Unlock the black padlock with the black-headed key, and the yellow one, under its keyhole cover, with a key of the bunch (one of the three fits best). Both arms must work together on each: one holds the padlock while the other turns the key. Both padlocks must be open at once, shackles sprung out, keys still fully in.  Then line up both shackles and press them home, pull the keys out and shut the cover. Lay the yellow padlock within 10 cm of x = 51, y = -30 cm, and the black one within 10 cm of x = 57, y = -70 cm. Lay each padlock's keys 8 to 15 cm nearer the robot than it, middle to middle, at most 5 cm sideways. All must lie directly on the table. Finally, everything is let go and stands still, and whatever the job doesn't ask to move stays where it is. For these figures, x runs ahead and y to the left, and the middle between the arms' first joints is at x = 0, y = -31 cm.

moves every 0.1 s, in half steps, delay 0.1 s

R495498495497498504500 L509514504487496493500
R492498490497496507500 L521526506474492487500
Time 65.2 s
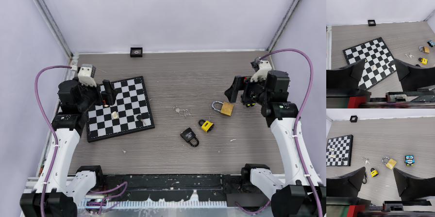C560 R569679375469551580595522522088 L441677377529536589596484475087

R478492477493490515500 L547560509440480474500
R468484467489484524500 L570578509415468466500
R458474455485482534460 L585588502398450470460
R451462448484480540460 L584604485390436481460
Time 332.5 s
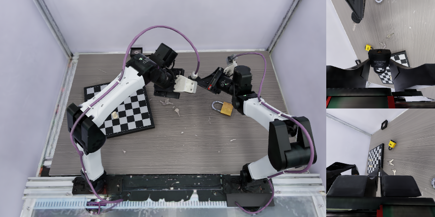C560 R536690397438531572558580516005 L505681379543586527483537408053

R630562586482558466496 L551574469457416502490
R634568574482554466496 L565592468459410500490
R636566568486552467496 L573602467461406501490
R636570558488548467496 L586618463464400499490
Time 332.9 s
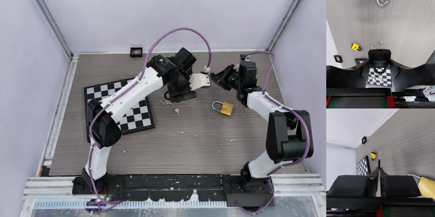C560 R557701409468548582571569487005 L517691375534591525522518404053

R635574552488546467496 L595630461466394498490
R630576545488542469496 L598644457472392497490
R626574542490538470496 L600650456476390496490
R603566536495530475496 L582640467485404495490
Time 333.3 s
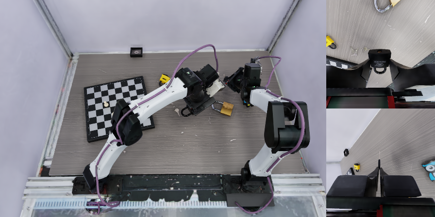C560 R575715413493560580575556465005 L534711367523594524562505421053

R581556534500522480496 L565626478491420494490
R551542532505514485496 L531598496497444495490
R531536530508508489496 L511578506500462498490
R520534524510504492496 L496564511502476500490
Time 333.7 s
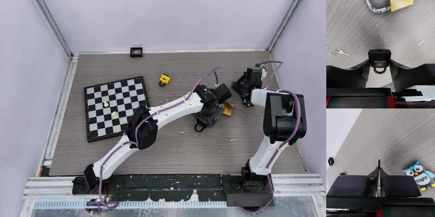C560 R584725414503563578575549457005 L544726363520594526581499441053

R515536519509504494496 L488564508501484504490
R512532512507504495496 L484558507501488506490
R513528509505504495496 L482552507501492506490
R511516508505502495496 L482544507501492506490
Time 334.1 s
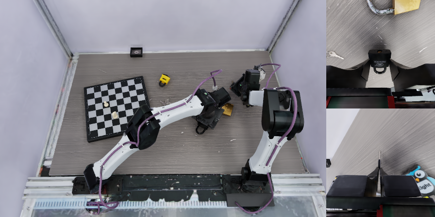C560 R584730416504561579576550457005 L544731363520594528583498445053

R511510508505502497496 L481540505499494508490
R509510506503502496514 L479534502499494508523
R509512504501502496512 L479530502499494508523
R509512504501502496511 L477530502498494510522
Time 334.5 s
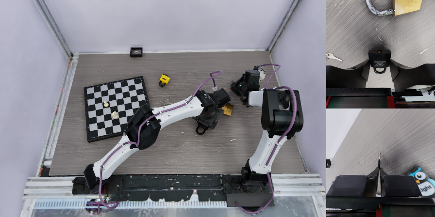C560 R584729417504560580576550458016 L545732364522593528583498445073

R509514504 L474532499498494512500
R508512501 L472532497498494512500
R508508501 L472532497496494511500
R506502499 L476528497496496511500
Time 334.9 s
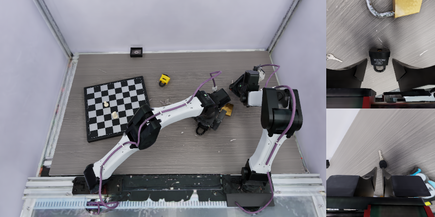C560 R585731417505560580576549458017 L544734363519594529584499446075

R504500501 L486516499497496506500
L488512500
L490512500
L492510500
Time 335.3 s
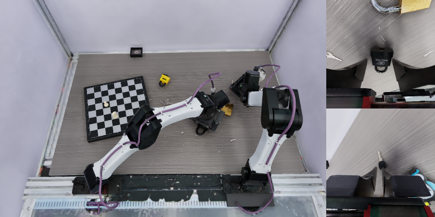C560 R586731417506559580576549458017 L543734363518594529585500447075

L494508499
L496508497
L498506498
L500506498
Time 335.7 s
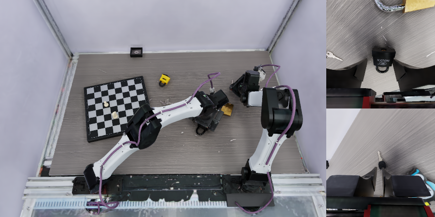C560 R586731417506559580576549458017 L542735364517594528585500448075

L500504498
hold
hold
hold
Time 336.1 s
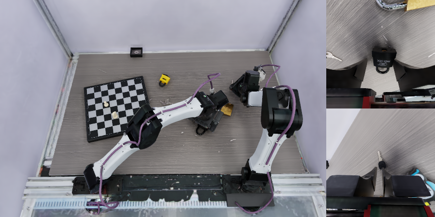C560 R586731417506559580576549458017 L542736364516595528585501448075

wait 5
R499496494 L500492498500502500508
R498492489 L499486496500502500508
R498478477 L498472491500502500506
R497458471 L494458487
R497424471 L492436480
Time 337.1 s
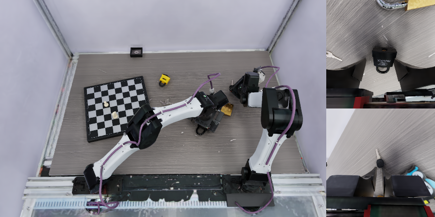C560 R585733414506562578576548456017 L541736363516595528585501448082

R498394477506500501500 L488414477
R499390485506500501500 L488402477
R499402485 L495392481505500493500
R500430492 L507396487508500489500
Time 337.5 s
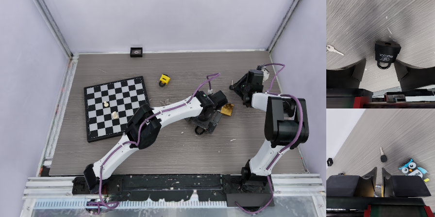C560 R585720410506561579576548457017 L537733361510596524585504448082

R500444500 L512408492509500487500
R501454506 L515424497509502487500
R500456510508500501500 L513434498509502487500
R501452515510500500500 L515438499509502487500
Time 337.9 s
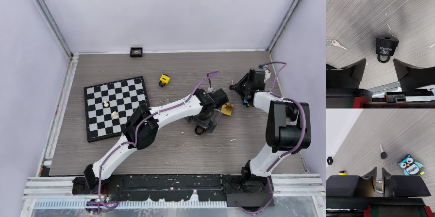C560 R585720407506564577576547455017 L537729360510596524585504448082

R501450518512500500500 L515438499509502487500
R501450518512500500500 L514442501509500487500
R501450518512500500500 L510458500506500491500
R501452516512500500500 L506480501
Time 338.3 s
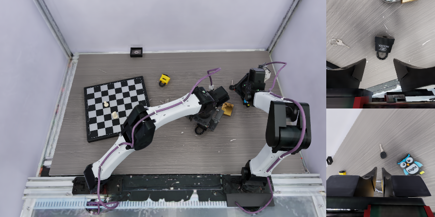C560 R585718408506563577576547456017 L538721360516595528585501447082

R501464515508500500500
R501486506 L500512502
L500512502
R499512496 L500512500
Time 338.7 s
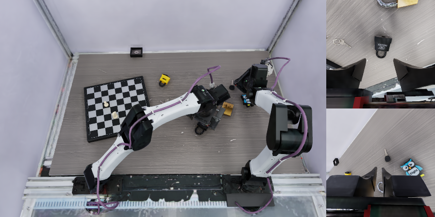C560 R585712410506559581577549458017 L539720360517594529585501448082

R499512496 L500512500
R498510498 L500510500
R500510498 L500510500
R498508498 L500510500
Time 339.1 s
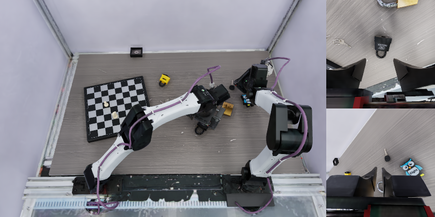C560 R585712410506559580577549458017 L539720360517594529585501448082

R498508498 L498512500
R500508498 L498512500
R500508498 L498512500
R500508498 L498512500
R500508498 L498510500
R500508498 L498506500
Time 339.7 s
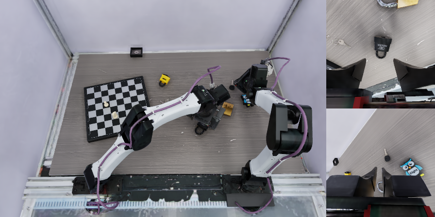C560 R585712410506560580576549458017 L539721360516595528585501448082

R500506498
R500504498
hold
hold
R495492493498500502540 L482488507
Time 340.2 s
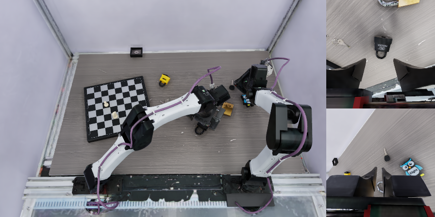C560 R585713410506560580576549458017 L539721360516595528585501448082

R490480490498500502540 L465476514
R476454475491500504540 L420448525
R460424466489500506528 L383416537
R441396454487500506523 L357378548504502491500
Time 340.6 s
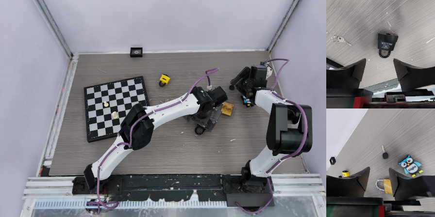C560 R585714407506565576576547454066 L532724360511596525585504448082

R425384447487500506510 L354356550507504485500
R412410428477500504500 L358374530507506487500
R409444411467504502500 L366402511501510492500
R408480397462506497500 L376436491498512498500
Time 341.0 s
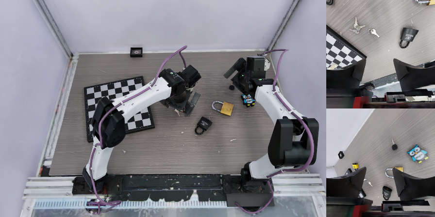C560 R573698401501568573576547455083 L510705369514594530588502452082

R405498388459508492500 L383452482496512499500
R409516381462510485500 L397464472496512499500
R413522380465510481500 L409466466498512498500
R422538375471510472500 L428474460499510496500
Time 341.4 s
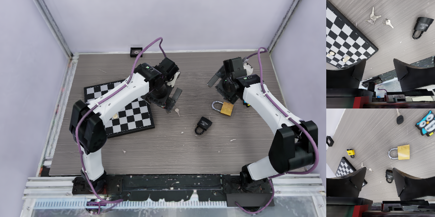C560 R555700386501582558578535449083 L492698368513595529587503451082

R431548373474510465500 L440484454499510496500
R447560374482510456500 L454494451499508496500
R461572374487508449500 L463502450499508496500
R492576401497508451500 L475504459501506494500
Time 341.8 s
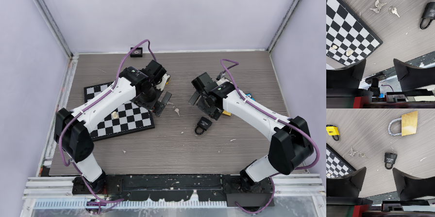C560 R536708365512588546585515449083 L481697361513595527586503449082

R518578426503506454500 L488502467503504493500
R540562469507508465500 L497498481504504491500
R545546498509508475500 L504496489504504491500
R533522510509506483500 L505494495503504493500
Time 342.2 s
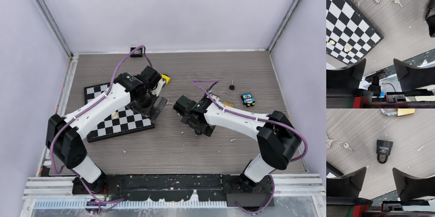C560 R536720355526586544586500449083 L479698358513595527586503449082

R522510510510504490500 L505494495503504493500
R521502508508504489500 L505494495503504493500
R522502504506504489500 L505494493501504492500
R524502503504504489500 L503494494501504492500
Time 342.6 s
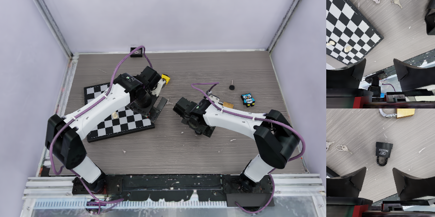C560 R536721357526585546586501449083 L479698358514595528586502449082

R524502501504502489500 L505494497
R523502498502502490500
R517502497501502492500
R511498498
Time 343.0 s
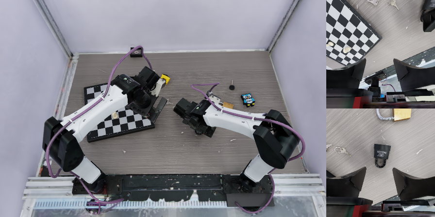C560 R538721357530583547585499448083 L480697357517594528585500448082

R507498497
R503500496
hold
hold
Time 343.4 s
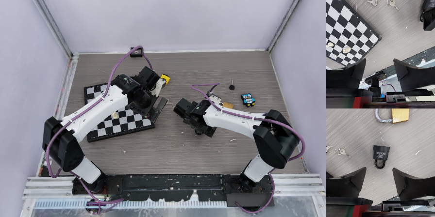C560 R539721357531582548585499447083 L480697357518594528585500447082

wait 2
R502506502498502502500
R505514507498506502500
R511530516498512502500
R514544521498514502500
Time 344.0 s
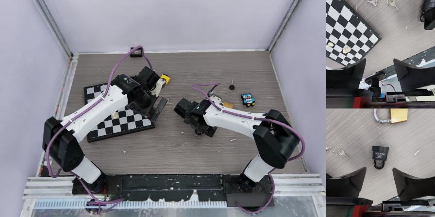C560 R540722358533582546584498445083 L480697357518594528585500447082

R512544521500514502500
R504536523501510504500
R497526524505506507500
R496524524505502507500
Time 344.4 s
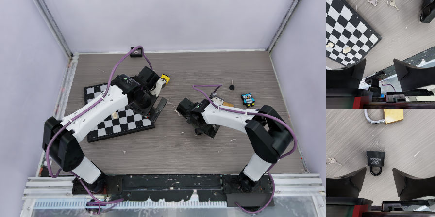C560 R544728360537583543580495440083 L480697357518594528585500447082

R498522520503502505500
R496520520
R495516517
R497516516
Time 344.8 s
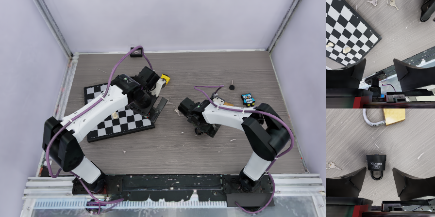C560 R545731361537582543578497438083 L480697357518594528585500447082

R497516514
R497516514
R496512511
R494508509
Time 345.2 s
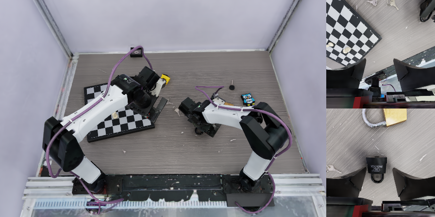C560 R545733363537582543578497438083 L480697357518594528585500447082

R495506507
R495504507
R495504505
R495504505
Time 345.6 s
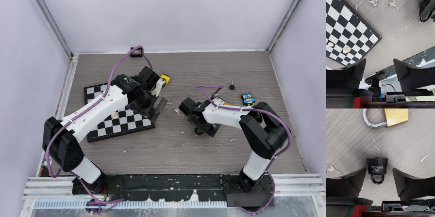C560 R545733363537582543579498438083 L480697357518594528585500447082

R495502503
R496502501
hold
hold
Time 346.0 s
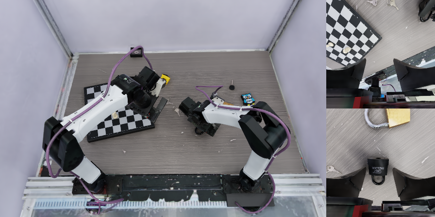C560 R545733364536582544579498439083 L480697357518594528585500447082

hold
hold
R498500498500500502460
R498500500500500502460
R498500500500500502460
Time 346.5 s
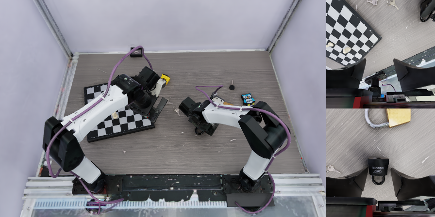C560 R545733364536582544579498439062 L480697357517594528585500447082

R501500496498500500460
R500500498500500500460
R500500498500500500460
hold
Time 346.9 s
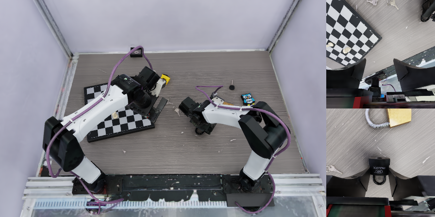C560 R545733364536582544579498439054 L480697357517594528585500447082

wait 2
R500498498
R500482498
R500466498
R491432515496498501490
R482400531495494503490
R464370581492486509490
R455360618491478513490
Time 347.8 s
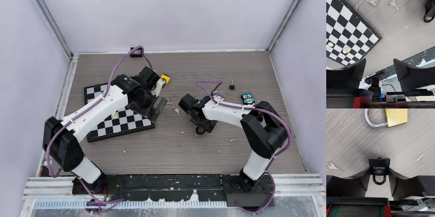C560 R544728364535585539580495440054 L480697357517594528585500447082

R465372640487468514490
R477396644484460509490
R496420638482452507490
R508428640486448508490
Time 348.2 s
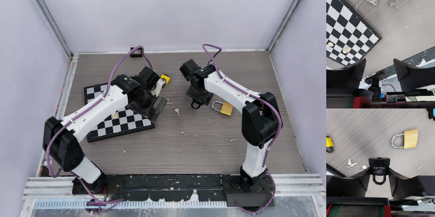C560 R538709391522590538587500450054 L480697357517594528585500447082

R526438641496446509490
R538446644502446509490
R557464641509444508490
R569476641515444507490
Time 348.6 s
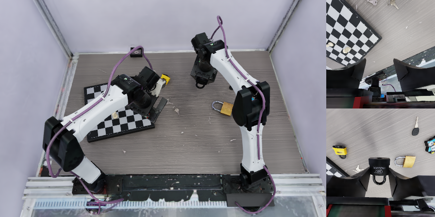C560 R543704411511592538594503467054 L480697357517594528585500447082

R586496636521444506490
R597506634526444503490
R609516635535444500490
R615518644545444500490
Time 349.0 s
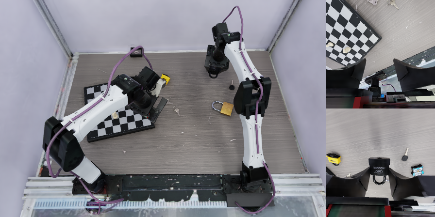C560 R563712430500592540599505489054 L480697357517594528585500447082

R622526639549446497490
R628528638556446494490
R607526624554454494490
R581526607552458494490
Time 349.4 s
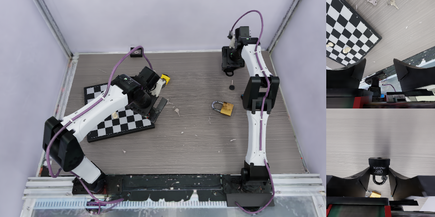C560 R586725443492587548600505508054 L480697357517594528585500447082

R537520582542468494490
R506518564535476497490
R481504555531482500490
R478492553528486501490
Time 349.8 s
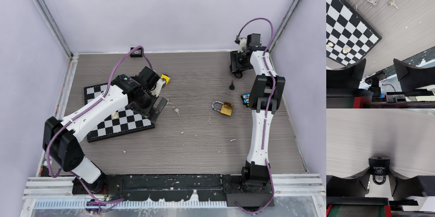C560 R594734447490583555599501517054 L480697357517594528585500447082

R480498543524488501490
R480504533518490501490
R481508527514492501490
R482510521512492502490
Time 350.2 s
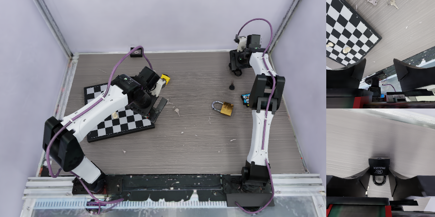C560 R594733450488580559598500519054 L480697357517594528585500447082

R482510519510494502523
R481508517508494501523
R483508515506494501522
R482500519508494501500
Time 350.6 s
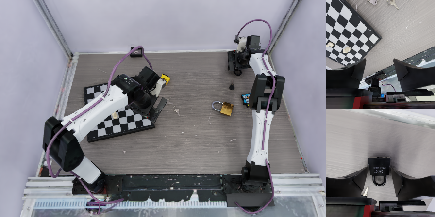C560 R594735450488579560598500519074 L480697357517594528585500447082

R482498519508494501500
R483500517508494501500
R485500513506494501500
R490500508
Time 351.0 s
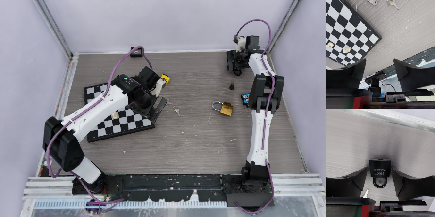C560 R593735452487578562598500521075 L480697357517594528585500447082

R495500503
hold
hold
hold
